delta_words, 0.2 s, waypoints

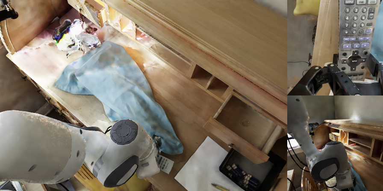R 38 918 166, 25 97 -2, 45 -10 89, 48. Camera 972, 0 91 42, 100 0 0

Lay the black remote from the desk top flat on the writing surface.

R down 25 near 2 tipaway 0 close 40
